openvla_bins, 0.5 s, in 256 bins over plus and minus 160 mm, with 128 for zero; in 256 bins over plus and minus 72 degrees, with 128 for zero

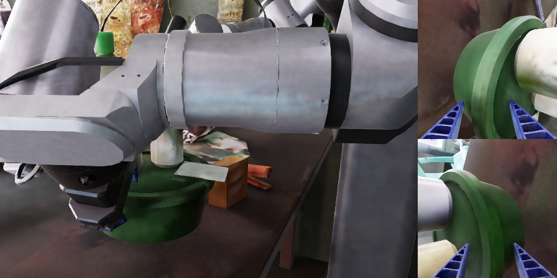R -96 32 701, -31 80 -51, -5 52 85, 53. L -113 81 541, 0 44 90, 18 -88 43, 56. Camera 385, 0 -95 -32

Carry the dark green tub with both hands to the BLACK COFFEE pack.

158 84 167 128 135 131 30 151 83 168 128 135 130 40
